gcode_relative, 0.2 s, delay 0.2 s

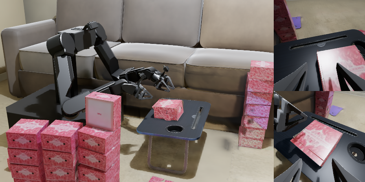R 478 -58 386, 73 51 -45, 58 -81 3, 54. L 569 81 390, 85 -23 -48, -25 -97 2, 55. Camera 992 -1665 1029, -32 88 -34, 94 34 0

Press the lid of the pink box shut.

T1 G91 G1 X0.0 Y0.0 Z0.0 A0.0 B0.0 C0.0 S55.3
T2 G91 G1 X0.3 Y-0.1 Z0.7 A-0.1 B-0.1 C0.2 S55.3
